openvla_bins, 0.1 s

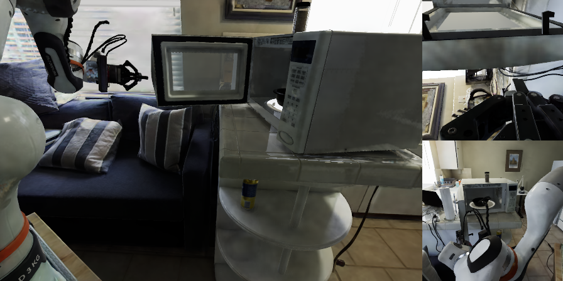R -289 -276 906, 92 0 39, -16 91 38, 0. Camera 863, 3 -90 -43

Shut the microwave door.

139 126 132 128 128 128 0
